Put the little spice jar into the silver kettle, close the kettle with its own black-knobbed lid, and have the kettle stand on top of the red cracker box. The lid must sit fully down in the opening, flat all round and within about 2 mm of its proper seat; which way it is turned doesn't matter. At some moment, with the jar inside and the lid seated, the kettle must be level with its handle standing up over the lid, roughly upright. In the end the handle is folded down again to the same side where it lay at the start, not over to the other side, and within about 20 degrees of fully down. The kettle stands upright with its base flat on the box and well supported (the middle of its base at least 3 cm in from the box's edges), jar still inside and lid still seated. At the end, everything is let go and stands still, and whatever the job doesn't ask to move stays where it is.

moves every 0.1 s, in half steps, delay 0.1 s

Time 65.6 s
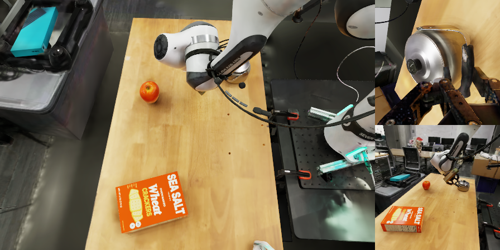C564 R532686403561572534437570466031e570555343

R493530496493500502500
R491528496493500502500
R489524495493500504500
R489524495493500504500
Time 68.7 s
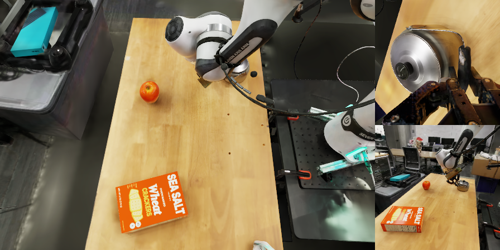C564 R531688404546586524425552459018e576549347

R503452488470498554490
R507452489472498555490
R511452490472498553490
R512454493472498553490
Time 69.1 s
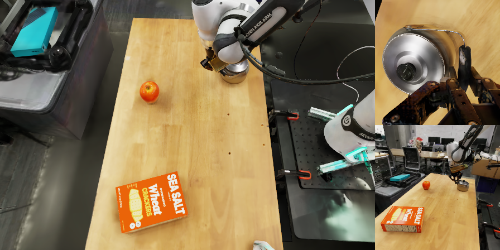C564 R530684404521597510414523454018e589540350

R516456494475498551490
R518454494475498551490
R520454495475498549490
R522446495478498548490
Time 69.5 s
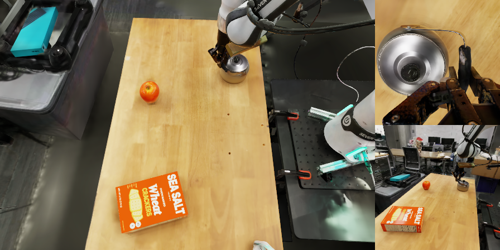C564 R531679404494600496412493453018e600534352

R521436497478496546490
R516420494482496541490
R509404490482496537490
R494384476485494533490
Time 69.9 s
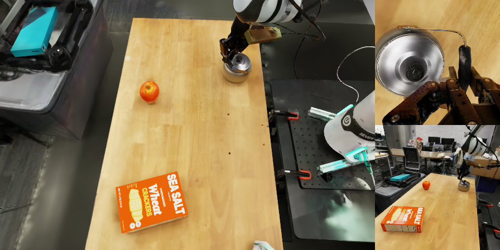C564 R535674406474595485415470457018e607531352

R484370465488494530490
R472366439489492528490
R465366419489488526490
R460388403488484524490
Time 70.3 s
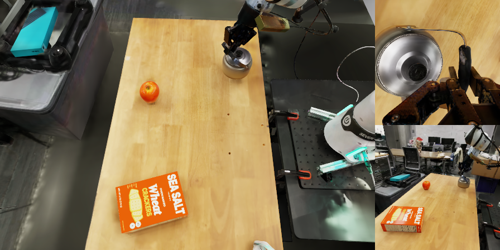C564 R534662403462590478420457458018e616528347

R456410394490482522490
R456432394491480520490
R456448394491476518490
R456458394489474518490
